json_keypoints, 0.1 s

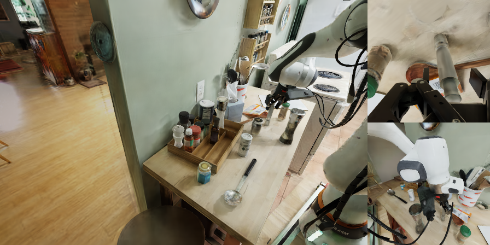R 453 -362 121, 23 -7 -97, 36 93 2, 58. Camera 37 566 629, 66 -49 -57, -59 -81 0
{"arm": {"points": [425.4, -353.2, 237.5, 439.2, -398.5, 120.5, 467.7, -325.7, 121.8]}}

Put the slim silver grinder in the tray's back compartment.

{"arm": {"points": [426.3, -353.7, 232.0, 441.2, -401.1, 116.1, 469.6, -328.8, 116.2]}}
